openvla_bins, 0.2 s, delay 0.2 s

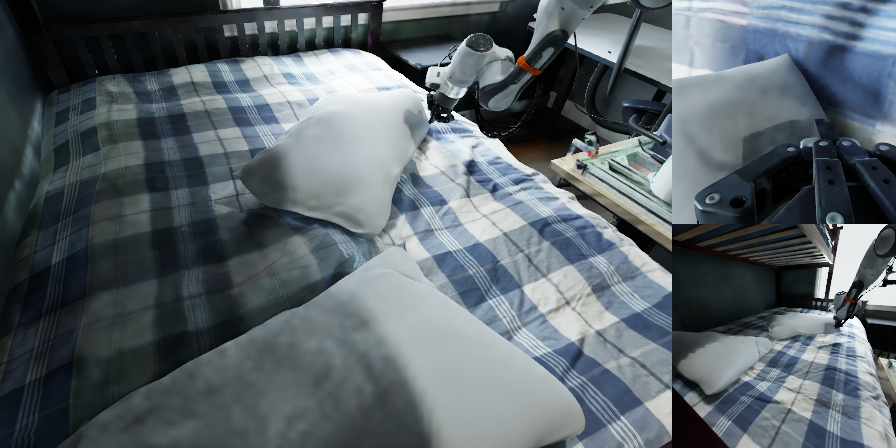R 334 -361 1342, -14 34 93, 51 83 -23, 0. Camera 749, 1 -74 -67

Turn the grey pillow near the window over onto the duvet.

118 118 139 136 123 119 0
